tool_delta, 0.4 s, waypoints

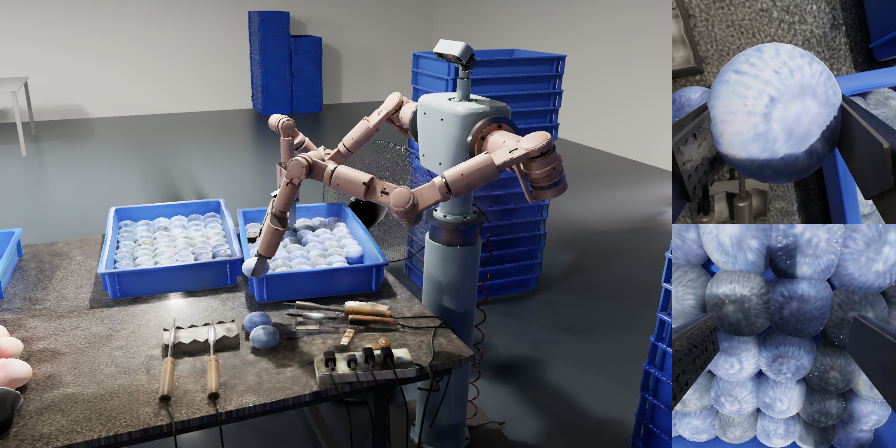R -169 737 2098, -1 100 -1, -34 1 94, 82. L -219 705 1590, -38 91 17, -2 -19 98, 59. Camera 864, 0 34 94, 100 0 0

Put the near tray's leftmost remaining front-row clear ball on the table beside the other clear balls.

R500500500500500500500 L451472613501498500495
